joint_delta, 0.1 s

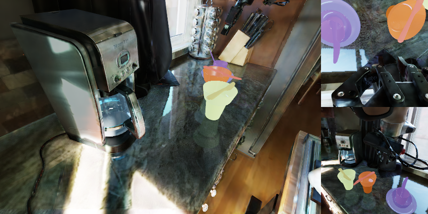R joints -9 -5 -19 -115 20 116 -45, 533 -203 272, 24 24 -94, -17 96 20, 27. Camera 256 535 420, 52 -60 -61, -75 -66 1

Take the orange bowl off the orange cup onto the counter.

R503536510485458456596501
